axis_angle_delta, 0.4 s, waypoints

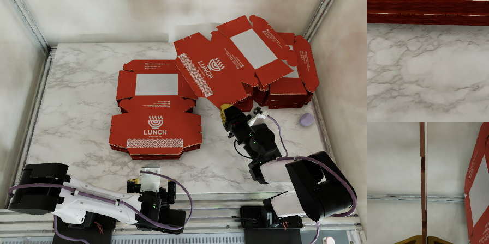R 324 -148 185, 85 53 4, 3 2 -100, 1. L 99 83 98, 74 0 -67, 0 -100 0, 93. Camera -136 0 967, 46 -1 -89, 0 -100 2

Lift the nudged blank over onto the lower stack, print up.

right position: -5.7 3.6 -1.2; rotation: -0.07 -0.01 1.00 31.9; gripper: 0.0
left position: 0.0 0.0 0.0
